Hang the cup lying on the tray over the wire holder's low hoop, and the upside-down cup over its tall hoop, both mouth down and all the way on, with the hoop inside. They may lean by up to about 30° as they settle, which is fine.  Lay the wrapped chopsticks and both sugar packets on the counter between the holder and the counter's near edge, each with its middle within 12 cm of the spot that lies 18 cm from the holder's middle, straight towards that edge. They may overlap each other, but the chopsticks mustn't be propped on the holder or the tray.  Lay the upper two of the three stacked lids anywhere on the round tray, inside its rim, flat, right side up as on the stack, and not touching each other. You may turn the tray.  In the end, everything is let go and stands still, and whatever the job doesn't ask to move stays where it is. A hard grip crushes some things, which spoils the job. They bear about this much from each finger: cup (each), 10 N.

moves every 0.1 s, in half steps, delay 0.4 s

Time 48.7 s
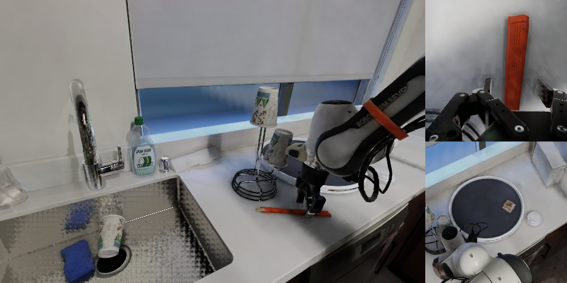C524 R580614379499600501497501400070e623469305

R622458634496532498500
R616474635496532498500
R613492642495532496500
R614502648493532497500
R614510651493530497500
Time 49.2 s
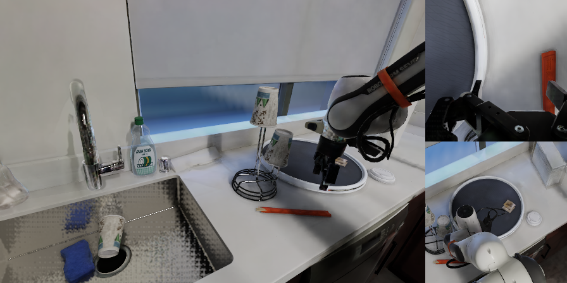C524 R601599400499600502476502403084e630468307

R612514652493530497500
R614520655493530497500
R615522657495532496500
R612528656495530496500
R610534653495530496500
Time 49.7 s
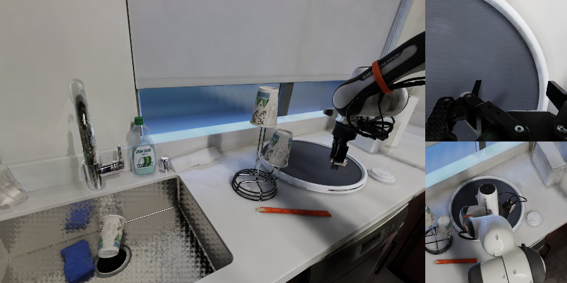C524 R623597424498600502455501411084e632475319

R587538627495526496500
R564542606495520496500
R533538571494514494500
R510532546495508496500
R495518527495506496500
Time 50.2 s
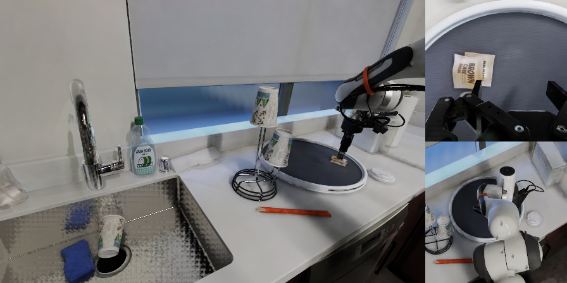C524 R646601449498600502438500421084e634489335

R491506515495504496500
R494498509495504496500
R494496506496504498500
R496496505496502498500
R497498502496502498500
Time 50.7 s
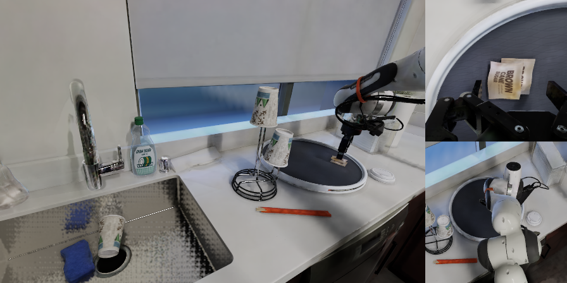C524 R650607457499600502435500424084e637499344

hold
hold
hold
R504502500
hold
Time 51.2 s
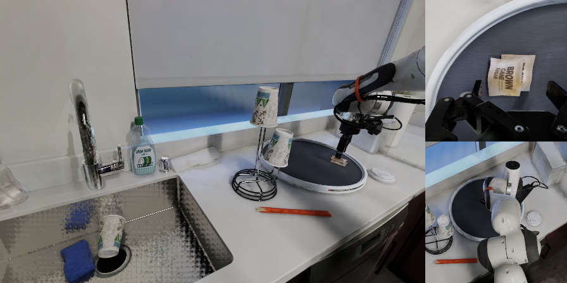C524 R649606457498600501434499425084e636501345

hold
hold
hold
hold
hold
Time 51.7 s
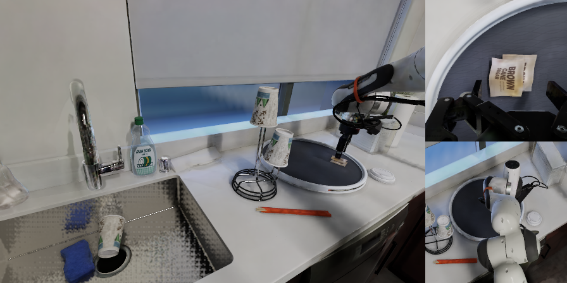C524 R650607458499600500434500425084e636502345

R502516496499504498500
R505532497499508498500
R505542497499506498500
R504546500
R502538503
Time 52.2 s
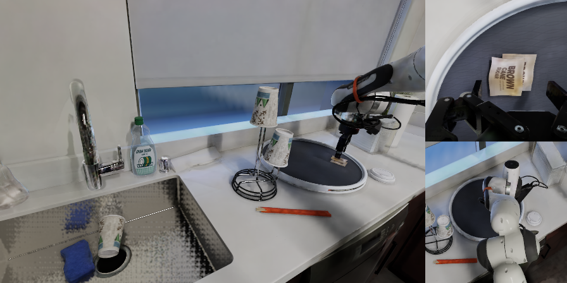C524 R650607458500600500433500426084e636502345

R502530506
R499522510
R499516510
R497510511
R497506511
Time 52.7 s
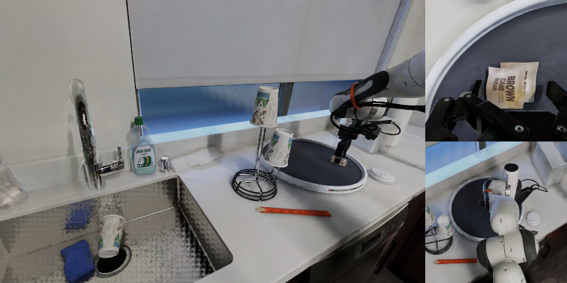C524 R651614456501600498432499427084e636504346

R496500509504502502489
R496496509504502502489
R496494509504500502480
R493498504502500503489
R493498504502500503479
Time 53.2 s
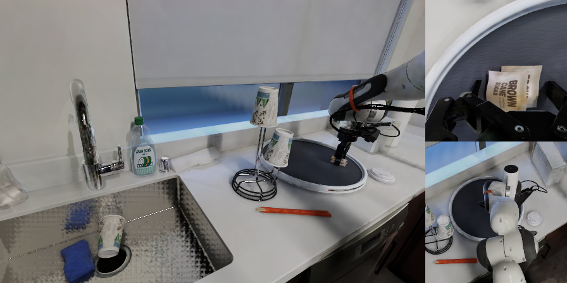C524 R651615456501600498432499427082e635505347

R496502500502500503489
R496504498502500503469
R497508495499500503478
R498508494499500503479
R498508494499500503480
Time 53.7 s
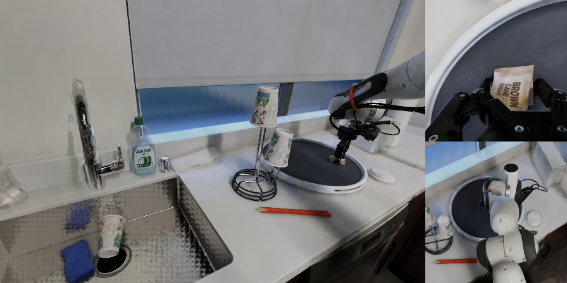C524 R651613458501600500432500427052e635505347

R498508494
R498508494
R498508494
R498508494
R498508494
R498508494
R498508494
R498500494
R498494494
R498474494
R498456494
R498438494
R498422494
R500432496
R501448494
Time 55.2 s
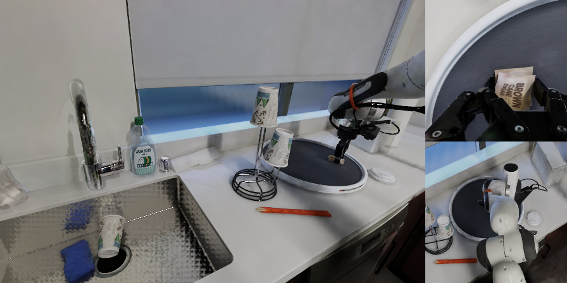C524 R651613458501600499432500427051e635504346

R504468495
R506480494
R506482494
R507482496
R505482497
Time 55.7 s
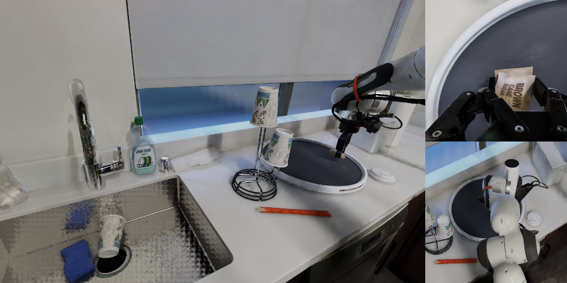C524 R650605458499600500431499427051e636501345

R505484497
R503490498
R501496497
hold
R499504498
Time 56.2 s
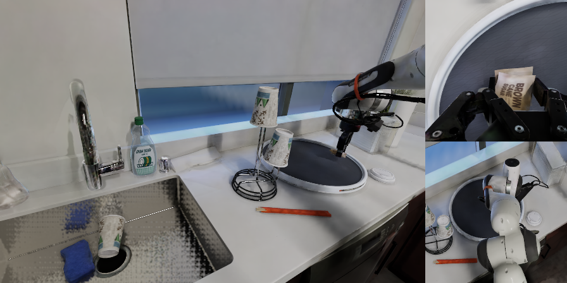C524 R650603458500600499432499427050e636501345

R499504498
hold
hold
hold
R498500504
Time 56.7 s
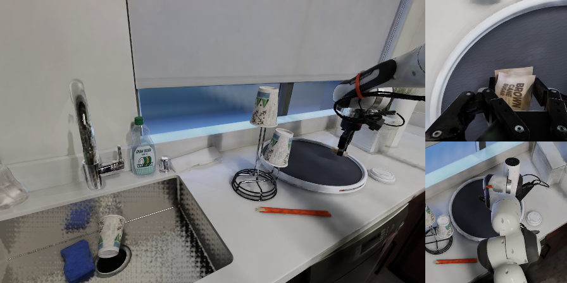C524 R651603457500600499432499427050e636500344

R498500504
R498500504
R485496488503498501490
R474494474503494501490
R443490436502486499490
R417486401500478500490
R394486369500472500490
R381486345501468502490
R380490332502464503490
R384494327502464503490
